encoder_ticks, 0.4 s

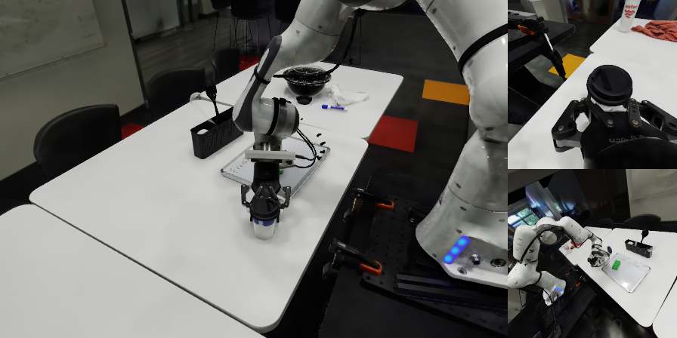R joints -28 53 9 -111 34 118 18, 426 17 49, -31 76 -58, 93 38 0, 66. Camera 182 573 663, 36 -73 -59, -90 -44 -1
1734,2652,2153,780,2438,3389,2253,66

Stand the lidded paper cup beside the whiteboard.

1734,2659,2153,788,2437,3383,2256,65
